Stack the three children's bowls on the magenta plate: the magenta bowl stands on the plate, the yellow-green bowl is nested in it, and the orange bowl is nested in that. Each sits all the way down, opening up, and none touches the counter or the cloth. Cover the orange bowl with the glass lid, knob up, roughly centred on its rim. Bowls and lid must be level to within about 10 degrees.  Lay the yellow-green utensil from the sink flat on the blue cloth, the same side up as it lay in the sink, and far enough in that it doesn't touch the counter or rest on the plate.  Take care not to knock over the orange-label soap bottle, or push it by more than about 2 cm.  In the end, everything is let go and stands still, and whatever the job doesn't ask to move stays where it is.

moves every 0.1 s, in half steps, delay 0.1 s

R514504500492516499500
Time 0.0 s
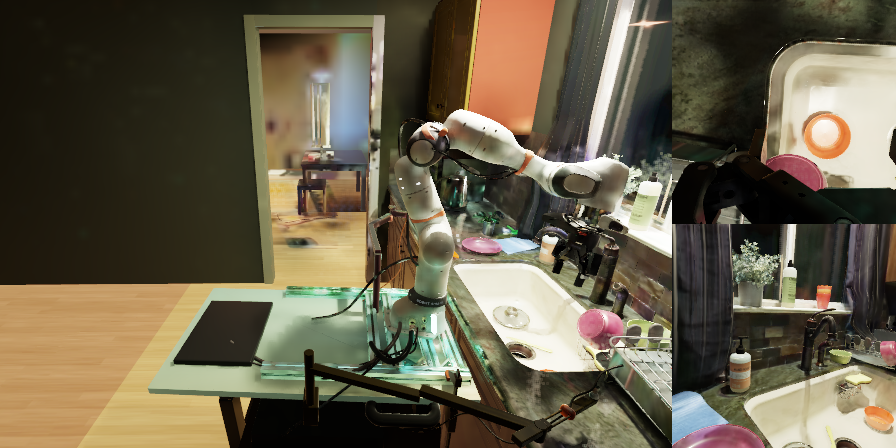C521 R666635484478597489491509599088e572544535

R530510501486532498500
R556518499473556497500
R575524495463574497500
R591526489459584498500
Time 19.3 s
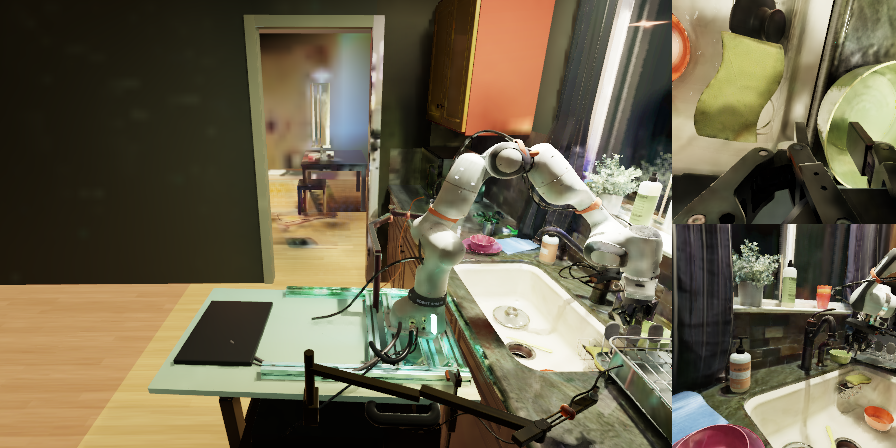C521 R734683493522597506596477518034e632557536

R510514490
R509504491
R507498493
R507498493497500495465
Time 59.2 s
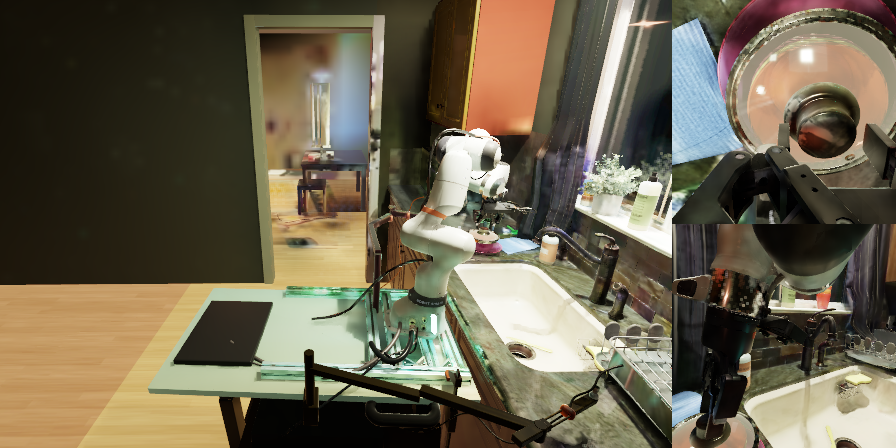C521 R683669676501597523400500505061e615558575

hold
hold
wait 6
R500470493
R500440490
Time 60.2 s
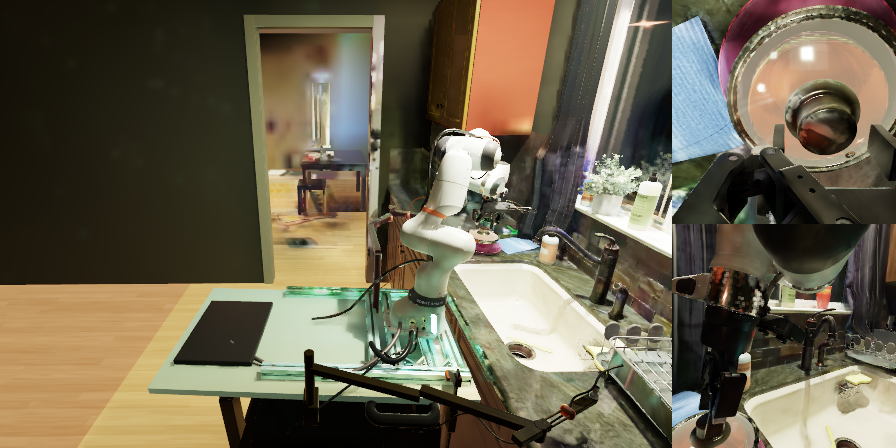C521 R683668676501597523400500505063e615558574

R494422460500512503500
R488412428500522503500
R474432374497538507500
R460454332496550508500
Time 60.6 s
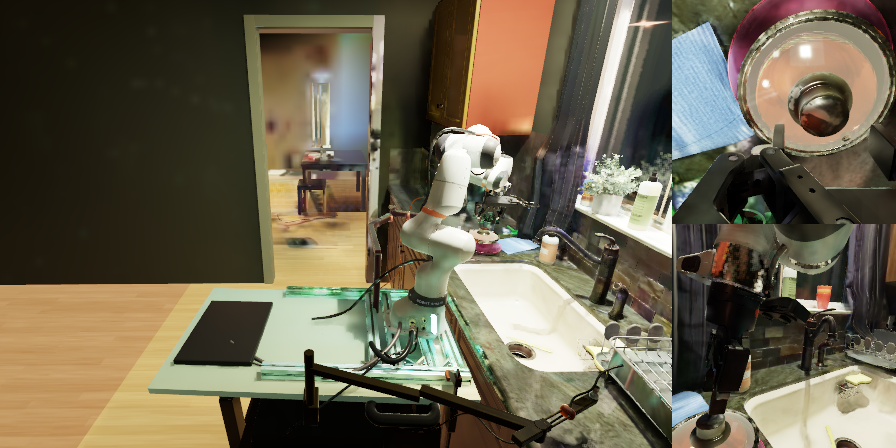C521 R684659672501597523401498510063e613555570

R448474301494560509500
R439482288494564509500
R437484285496566508500
R438482286497566507500
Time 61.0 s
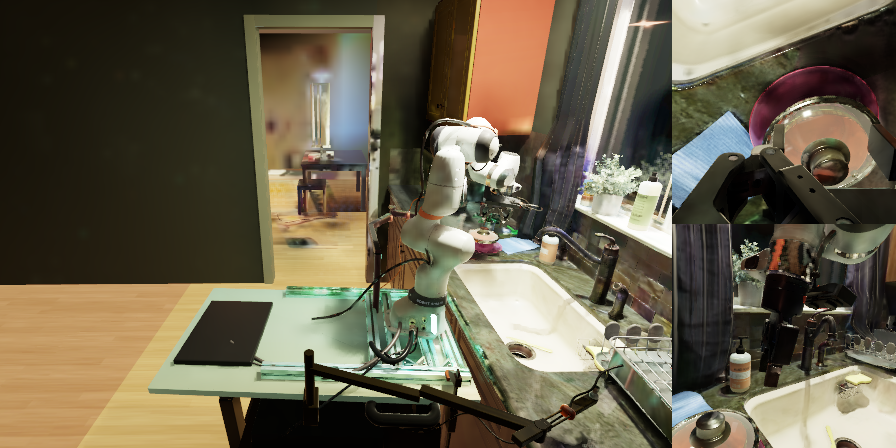C521 R681655648500598519408493538063e603547555

R439486288496566505500
R441490291496566505500
R445508300495568503500
R451522309497572502500
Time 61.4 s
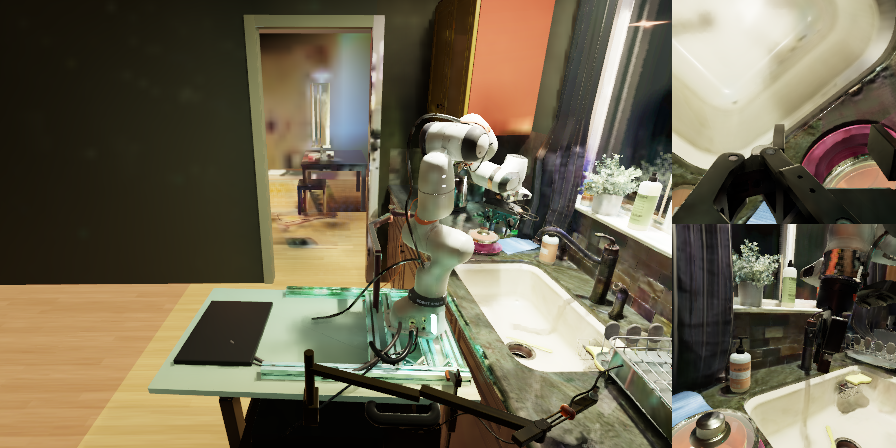C521 R675653619501598518426489566063e589543539

R459552323496576501500
R466574335496580498500
R478602353497586495500
R486624367497590492500
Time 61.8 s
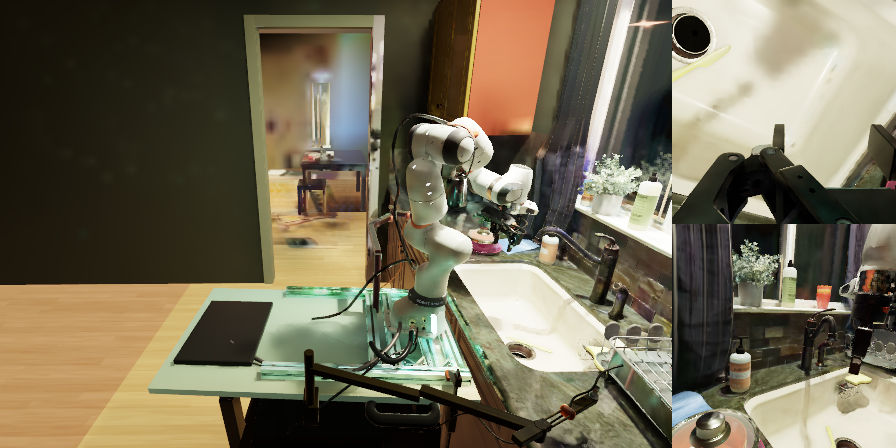C521 R671661594503599515458487590063e578543531

R499640382495588493500
R510650394494584495500
R529658413494576499495
R545664426496570501495
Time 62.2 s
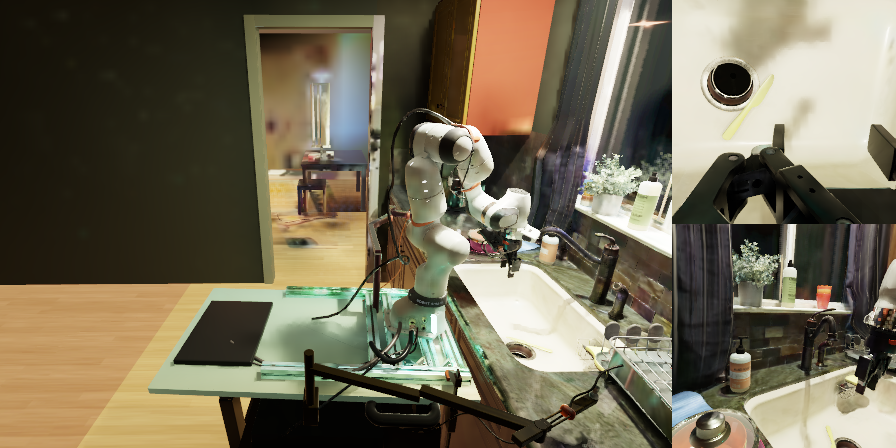C521 R671680576510599512502488599063e582543534

R564670442496560505489
R578674454497554507493
R596678466499550508487
R607680475497544510493
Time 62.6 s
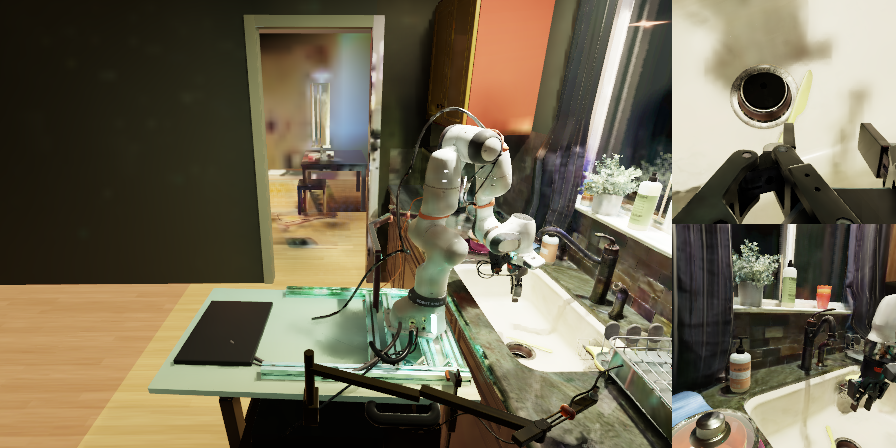C521 R679702566511599507533490594050e609547545

R610680478499540508487
R611676480497538507493
R593648485499534506491
R576618490500528503500
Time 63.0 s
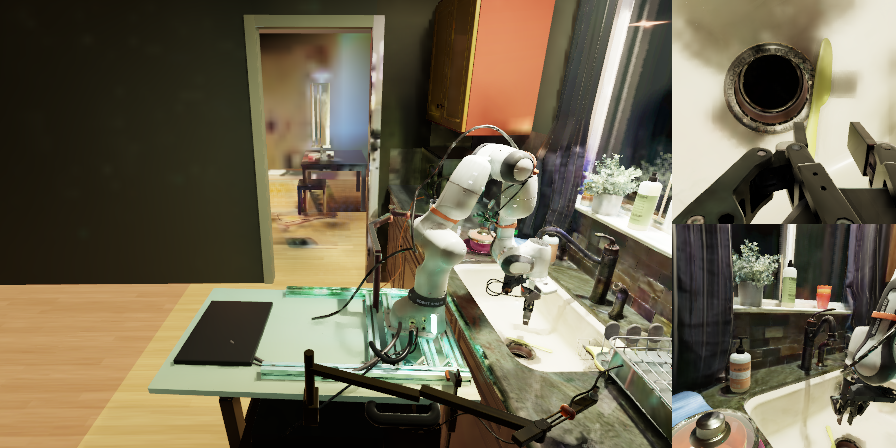C521 R692726562506600504552493585036e637563551

R553572494499518498500
R533536498499510496500
R519510499499506496500
R509496499499504496500
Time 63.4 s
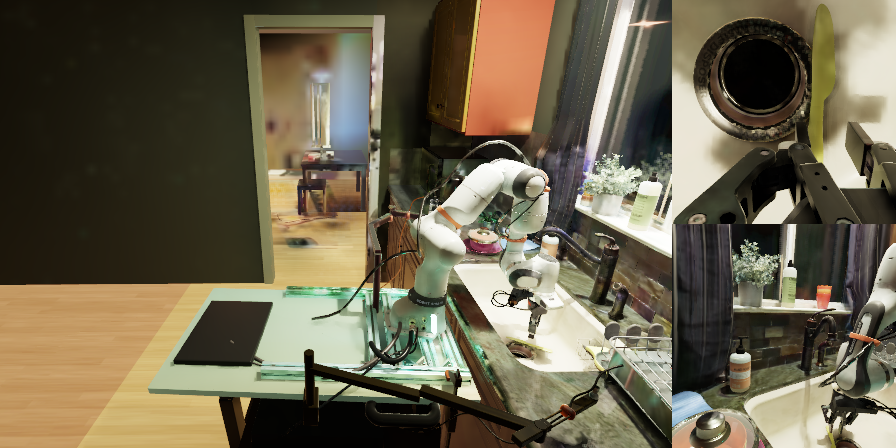C521 R699739561504600504558495581033e649575553

R506492498499504496500
R503492498
R500492497
R499494498
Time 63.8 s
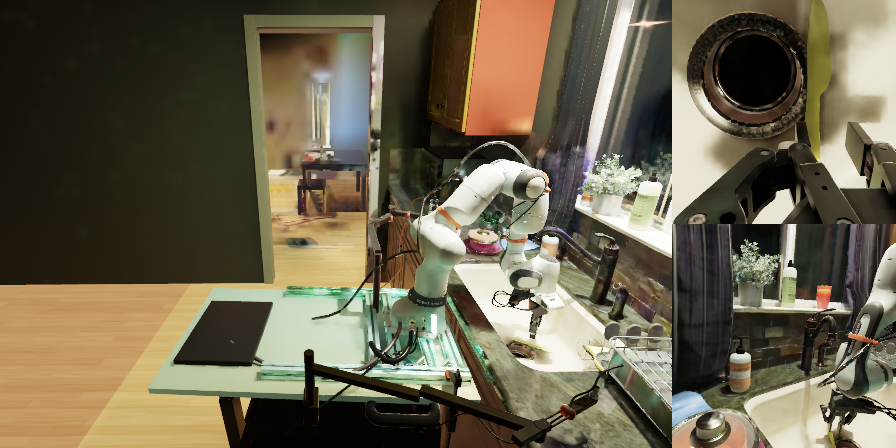C521 R701739561505600504559494580033e649575553

R496494498
R494496499
R493496497
R494496499
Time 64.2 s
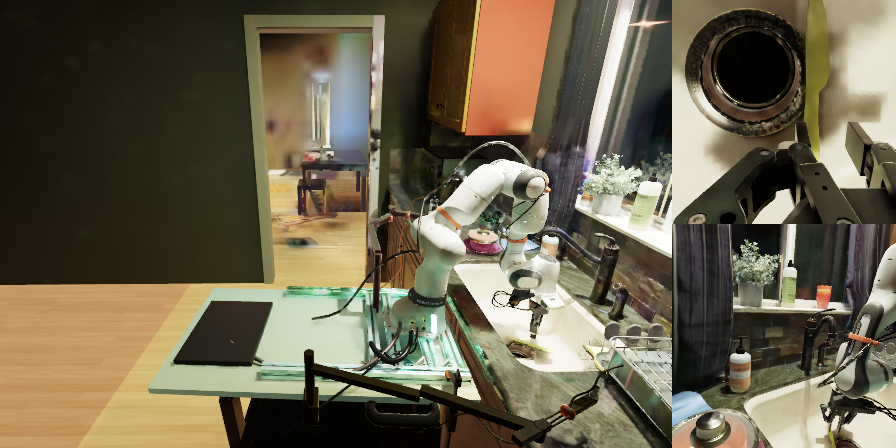C521 R701739561506600504560494580033e649575553

R496496501
R498494501
R498496501
hold
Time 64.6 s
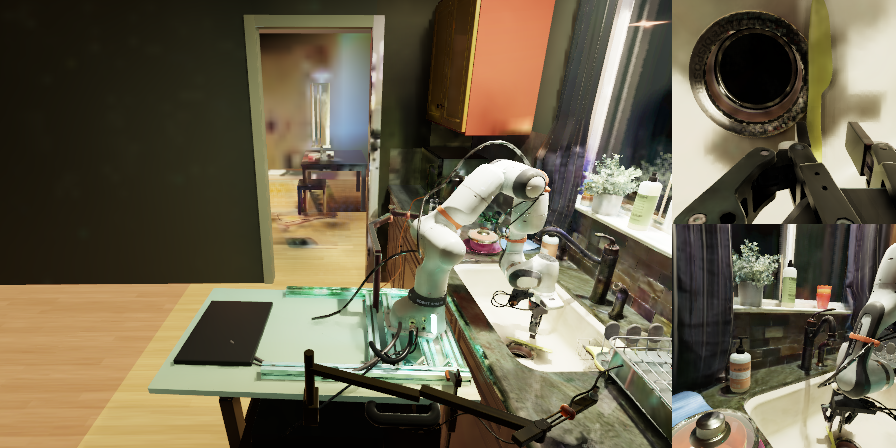C521 R700738560506600503560494580033e649575553

hold
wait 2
R501526502500496500500
R502550503500492500500
R502566503500492500500
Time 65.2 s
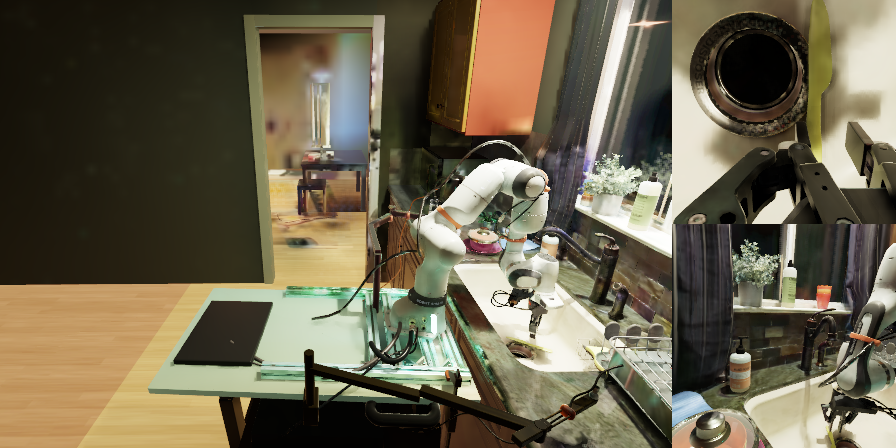C521 R700738561506600503560494580033e649575553

R507578500500492500500
R513572498500494500500
R518560497
R520546498
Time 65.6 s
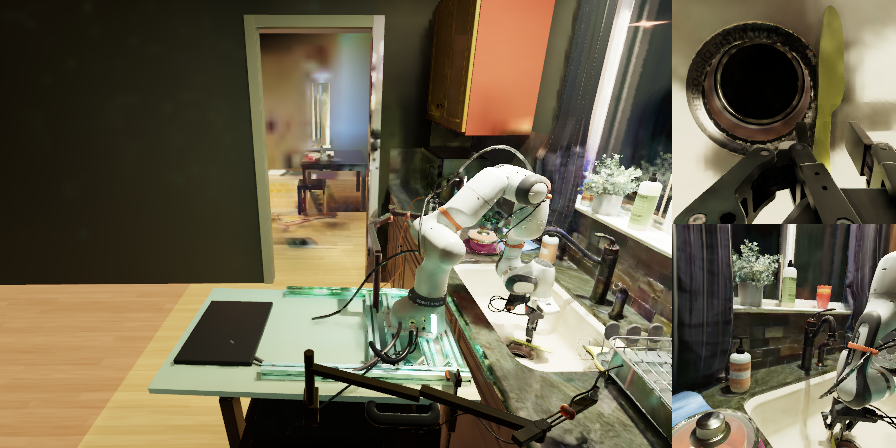C521 R698745561505600503559495581033e652580553

R520536500
R519528499503494498500
R517526500502494499500
R516526498
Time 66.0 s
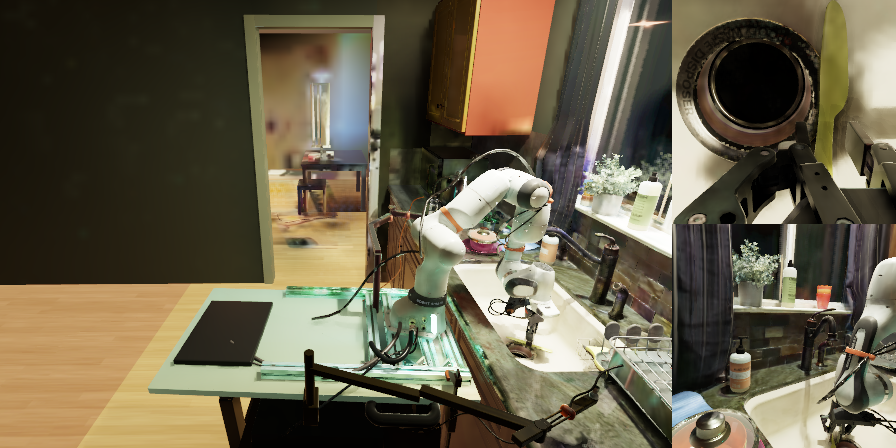C521 R699748561505600503559495581033e654583554

R513526498
R513526498
R513526498
R513524498502496499466
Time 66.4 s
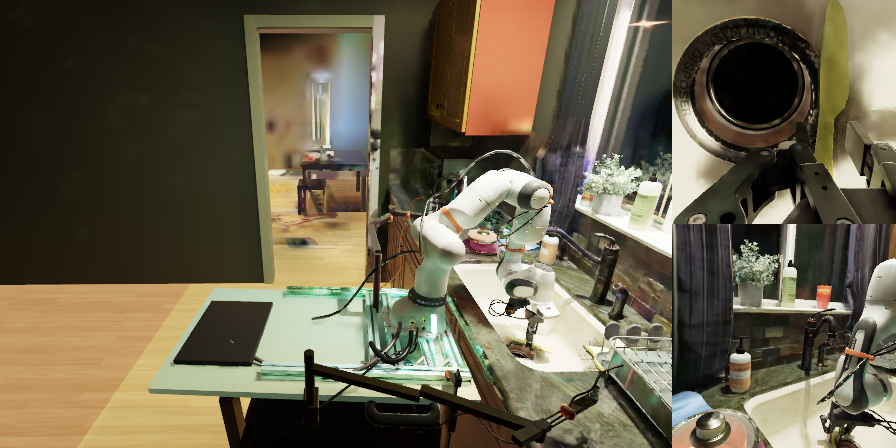C521 R699749561505600503559495581033e655584553

R513524498502496499466
R513524498502496499469
R513522498502494499479
R513522498502494499488
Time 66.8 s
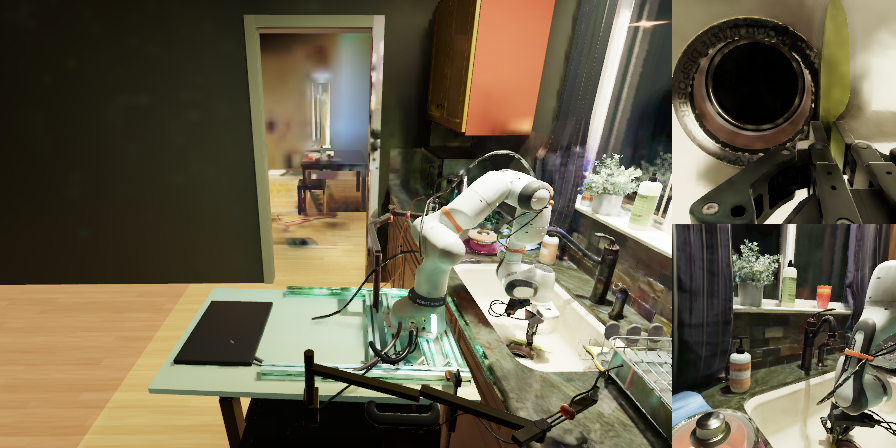C521 R699750561505600503559494581007e655585553

R510522497
R510522497
R510522497
R509522499
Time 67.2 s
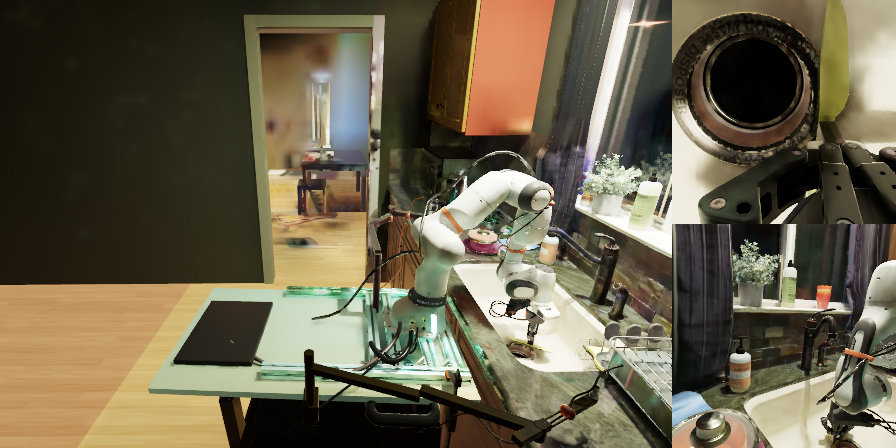C521 R700750561505600504558494581000e655585553

R506522498
R506522498
R504522499
R504522499
R504522499
R504522499
R504522499
R504522499
R504522499
R502502499
R500482500
R503474498500498500517
R508466494497498500517
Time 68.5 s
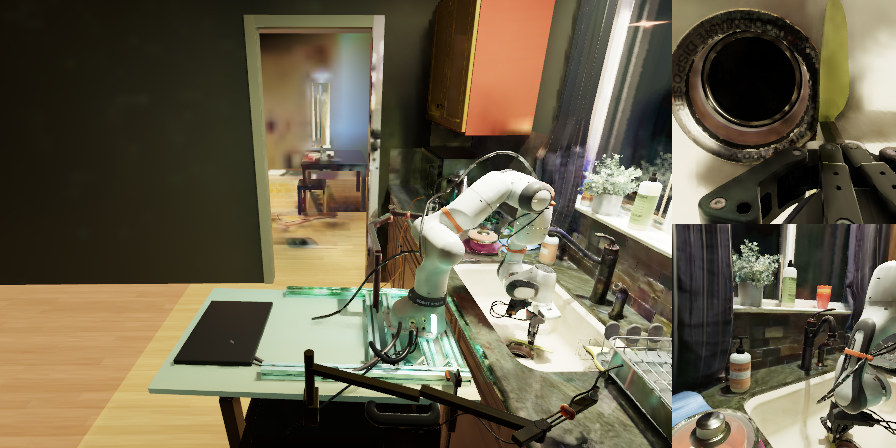C521 R700749561506600504558493581001e655585552

R517466486496498501531
R523468476495498503522
R521478475493498505514
R524486478493498505505
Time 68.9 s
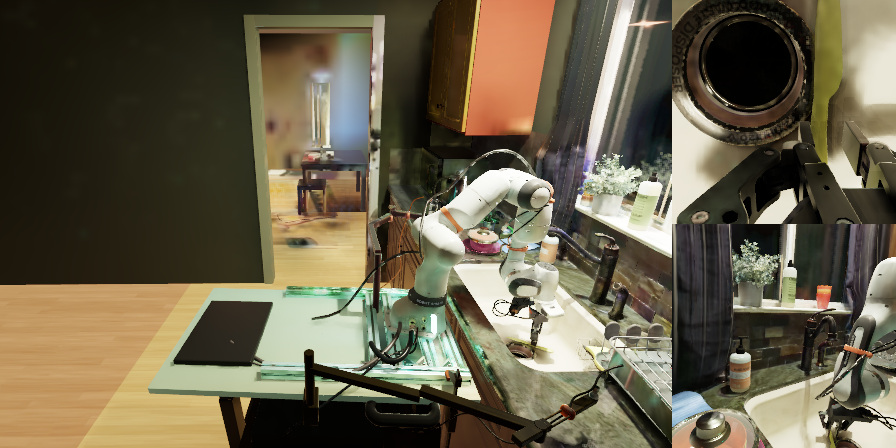C521 R703747560507600503558493581031e654583552

R514500485495498503500
R507510493
R500518497
R499524496
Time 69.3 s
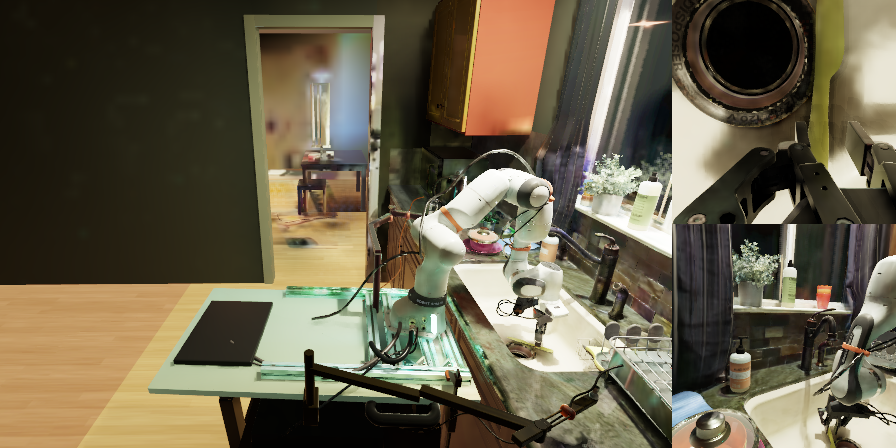C521 R706746558507600502558494581034e654583553

R500522497
R503520498
R505516497
R506514498
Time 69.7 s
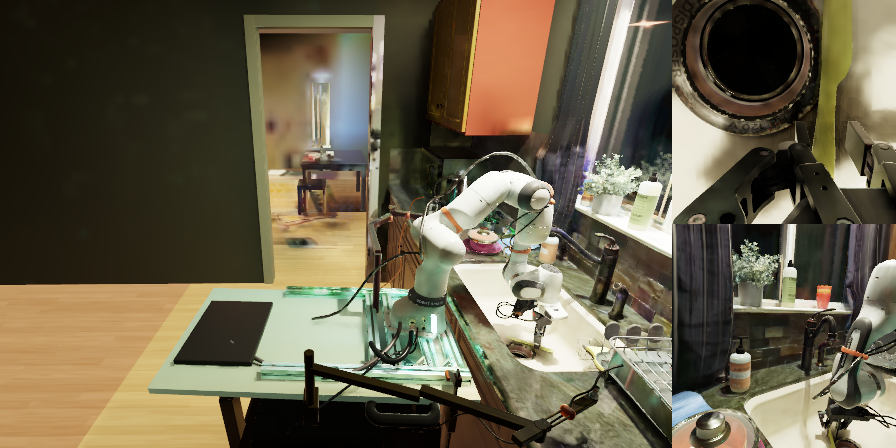C521 R705749558506600502558495581034e656585553

R506514498
R506514498
R505512497
R505512497
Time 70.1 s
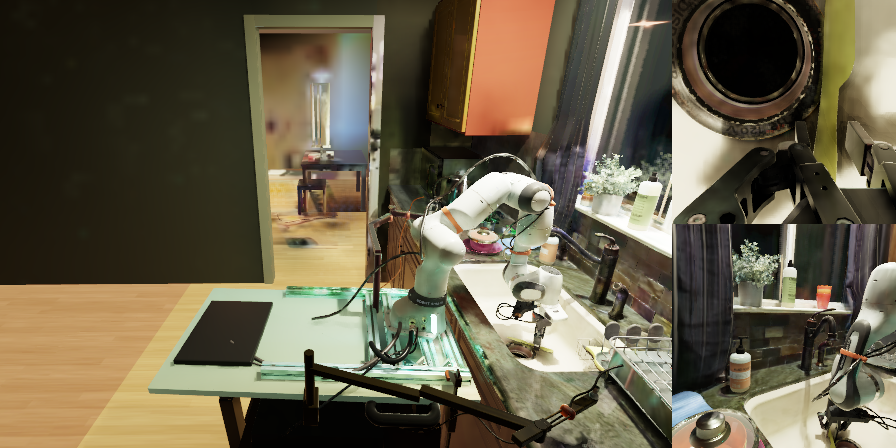C521 R705751558505600502558496581034e656587554

R505508497
R506508498
R506508498
R506508498
R505508497
R505508497
R505508497
R503508498
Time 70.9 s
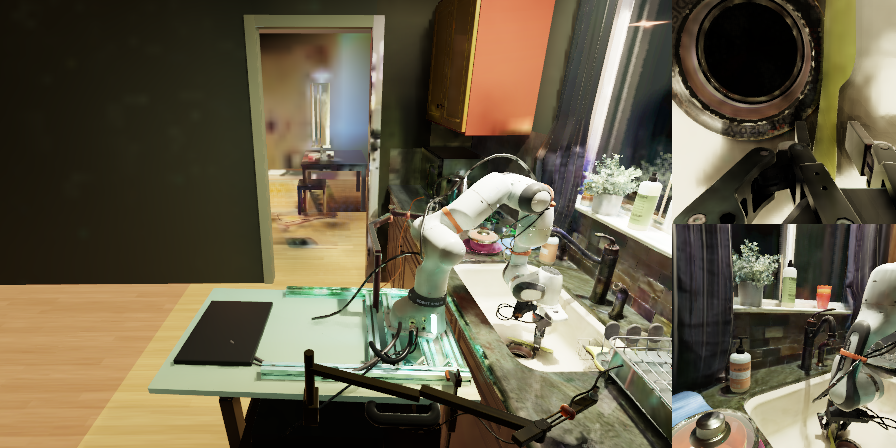C521 R705751558505600502557496582034e656587554

R502508496
R502508496
R502508496
R500508497
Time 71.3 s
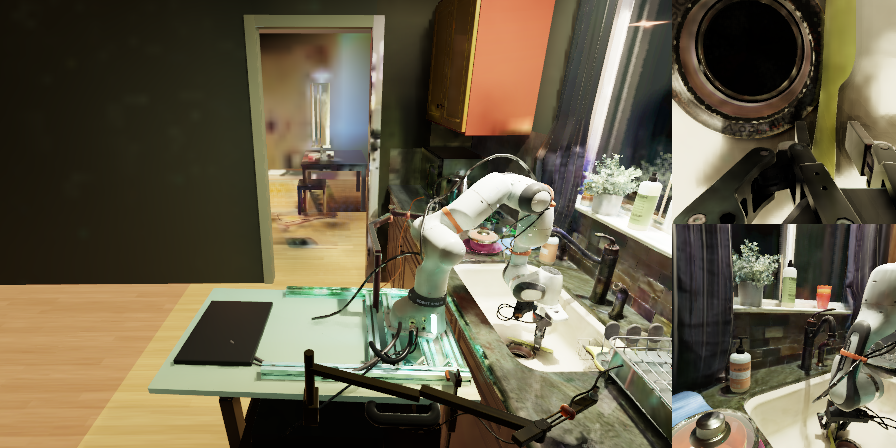C521 R706751558506600501557496582034e656587554

R500508497
R500508497
R500510497
R500514497
R500514497
R500516497
R500516497498500501466
R500516497498500501466
R499518496498502501468
R491518491500502503478
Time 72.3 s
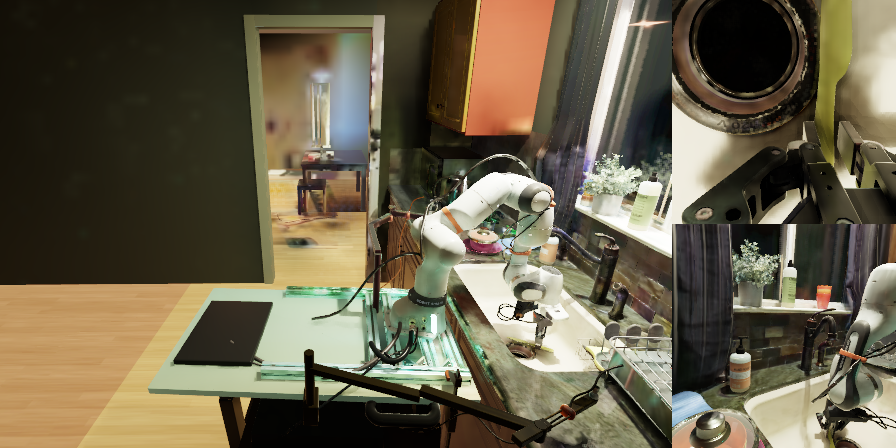C521 R707751559506600502556495583019e656587554

R490520490498502504483
R490520490498502504483
R490520490498502504483
R490520490
R490520490
R490520490
R490520490
R490520490
R490520490
R490520490
R490520490
R490520490
R490520490
R489488491
R489456491
R464412501500500503490
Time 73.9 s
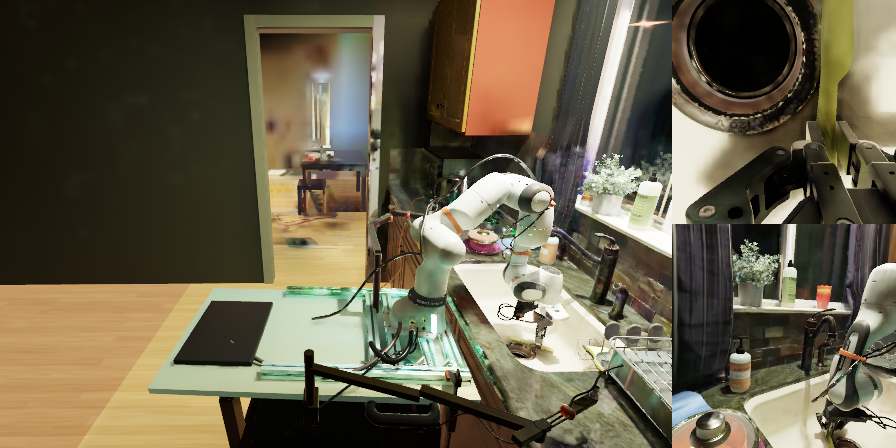C521 R707751558506600501556495582017e656586554

R440366516503498500490
R404328534506496501490
R375306545507494500490
R355298552509492499490
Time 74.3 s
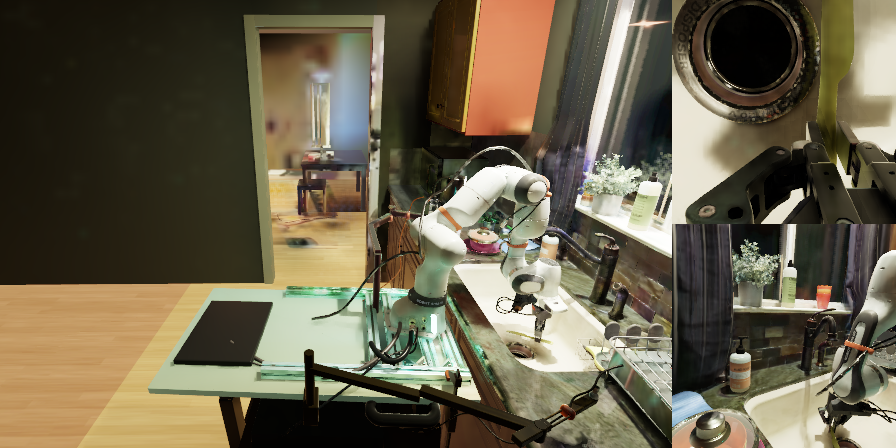C521 R704740560508600501555495583017e649577555

R342298551510492500490
R344304553510492500490
R351308553509494499490
R369314557509494499490
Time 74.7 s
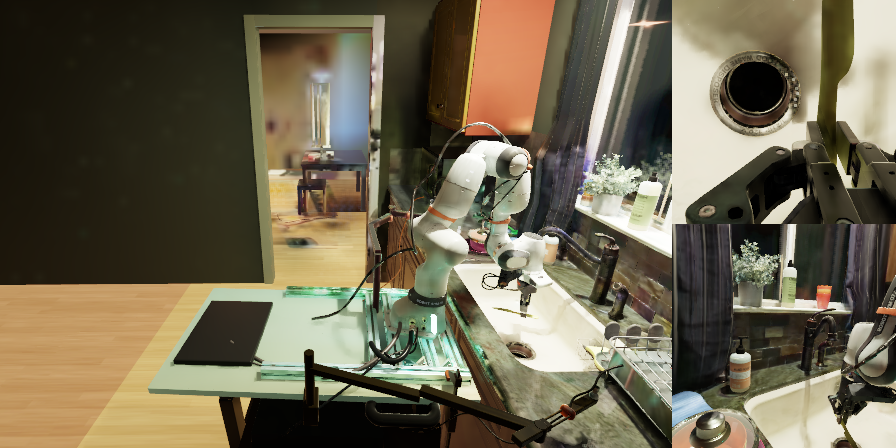C521 R689717569509599504550492586017e628557553

R381320561509496499490
R403328567507496500490
R424334569505496497490
R451342579
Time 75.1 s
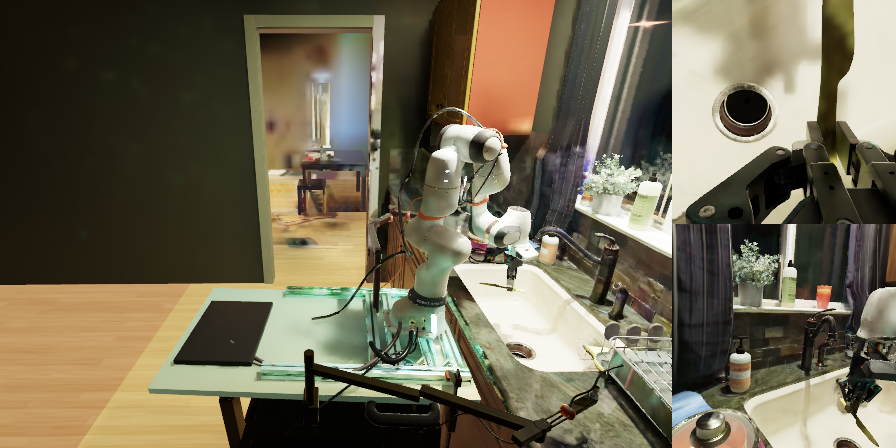C521 R677693580510599507547489587017e602545544

R467350588
R494356598499498498490
R515362607496498498490
R537374614494498499490
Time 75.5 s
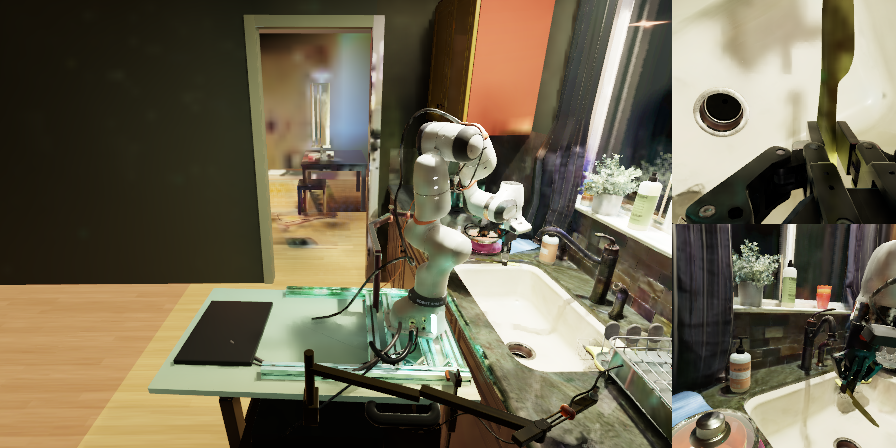C521 R676672596512599509546487588017e587543538

R551386619493498500490
R563408622492498503490
R571428626492498503490
R580452629492498503490
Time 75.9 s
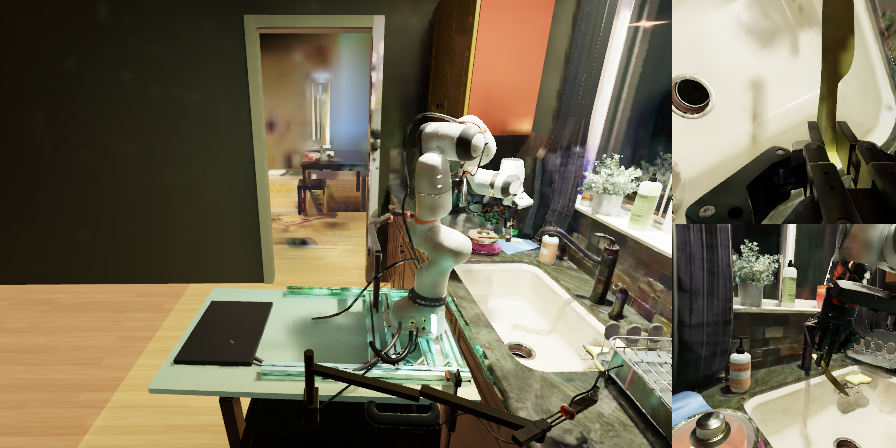C521 R685655613515599507544487589017e590543542

R586470633492496503490
R592488636494496502490
R598500637494496502490
R603518637497496502490
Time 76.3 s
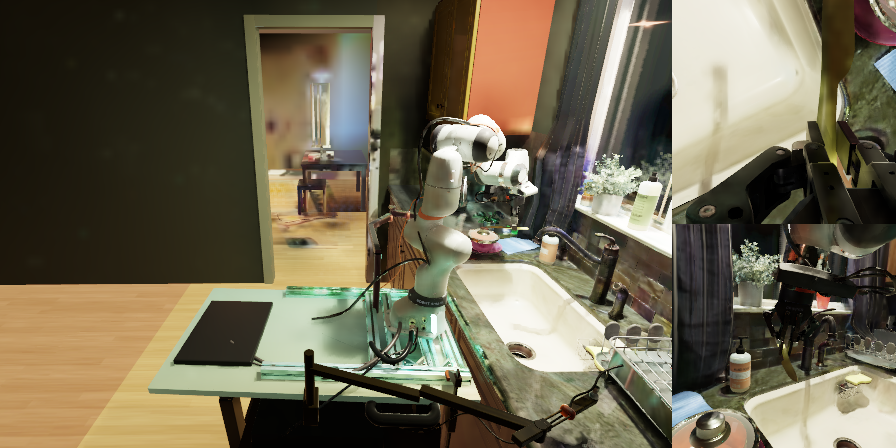C521 R699651632516599505543488590017e605547553

R609530638497494502490
R613542640498494501490
R617548643498494501490
R616550641498494501490
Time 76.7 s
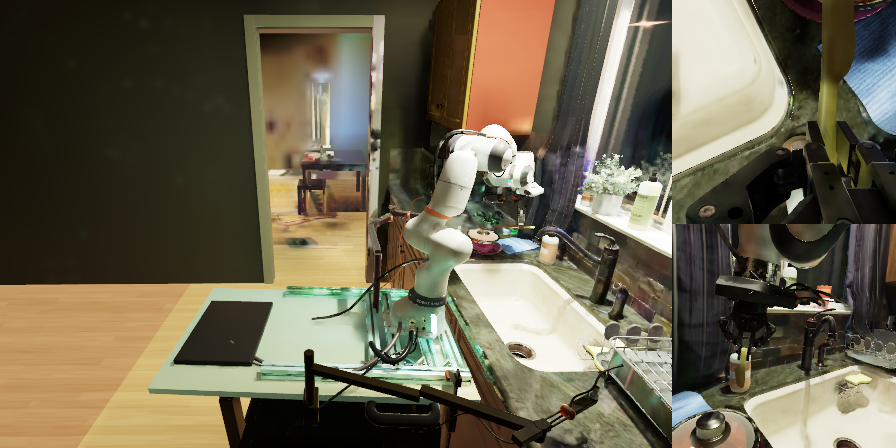C521 R716657651517598505540488591017e623559567

R616546641497494500490
R598532619499494498490
R582516604500494497490
R554488572502494499490
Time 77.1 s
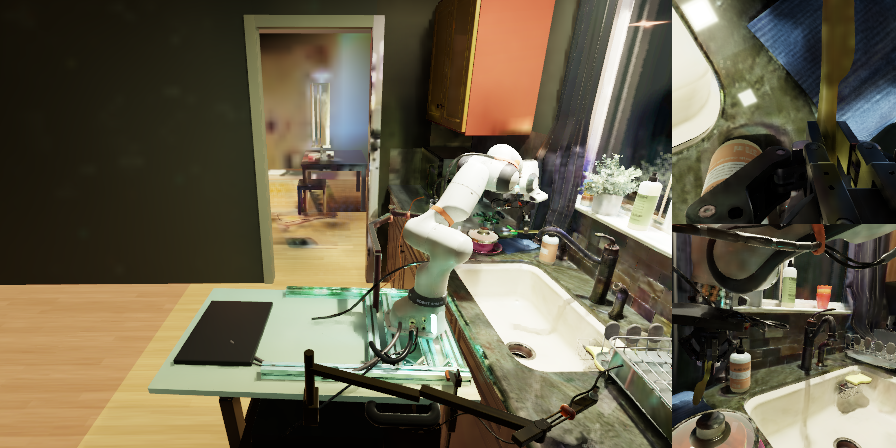C521 R732669667518598504539489592017e637578580

R527472545
R509464526
R497462517
R491462511
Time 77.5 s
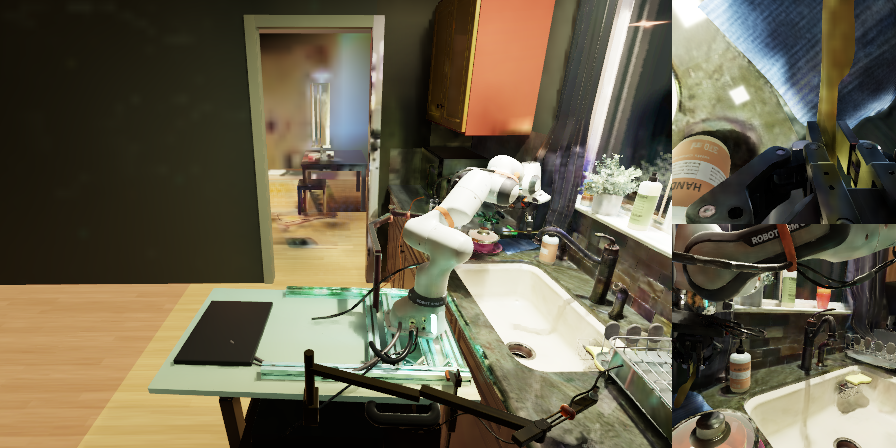C521 R738671673519598505539488592017e642590586

R488466511498494501490
R487472509
R489482505
R493492500
